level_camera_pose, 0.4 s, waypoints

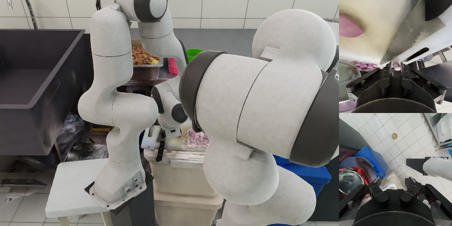R 403 537 652, 0 100 -3, -60 -2 -80, 85. L -52 792 980, -28 68 68, -92 0 -38, 30. Camera 829, 0 60 80, 100 0 0
R601634413500600497440498420085 L487698495472568568408500462030

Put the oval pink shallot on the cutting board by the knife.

L487688496471567568408500461057
